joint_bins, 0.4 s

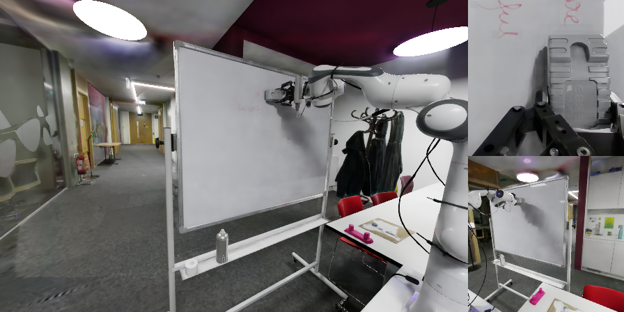R joints 8 0 0 -84 57 164 34, 725 93 862, 93 36 -4, 4 0 100, 56. Camera -43 806 639, 86 -49 -14, -49 -87 4

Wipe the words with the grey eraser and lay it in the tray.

134 132 132 129 108 138 147 46
